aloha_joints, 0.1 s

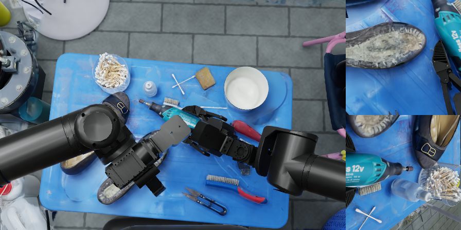R joints -27 -43 84 -93 -28 8 -9, 342 -42 26, 48 60 -64, 85 -49 18, 45. L joints -46 32 -80 -106 123 72 77, 223 65 107, 0 0 -100, -82 -58 0, 94. Camera 171 -3 1089, 17 -1 -98, -7 -100 0
[-0.798, 0.553, -1.398, -1.852, 2.145, 1.254, 1.339, 1.00, -0.475, -0.755, 1.465, -1.624, -0.491, 0.138, -0.156, 0.48]

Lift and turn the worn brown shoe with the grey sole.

[-0.798, 0.553, -1.398, -1.852, 2.145, 1.254, 1.339, 1.00, -0.482, -0.846, 1.468, -1.737, -0.497, 0.165, -0.151, 0.00]
